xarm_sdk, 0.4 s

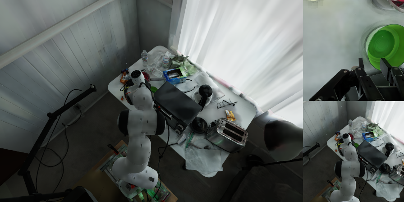R 482 414 108, 20 -2 -98, 97 -9 21, 35. Camera 40 -86 1268, 32 32 -89, 70 -72 0
arm.set_servo_cartesian([481.9, 414.2, 108.1, 168.1, 0.3, 84.7])
arm.set_gripper_position(338)

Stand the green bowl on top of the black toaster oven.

arm.set_servo_cartesian([482.6, 416.9, 104.0, 168.6, 0.4, 85.5])
arm.set_gripper_position(336)
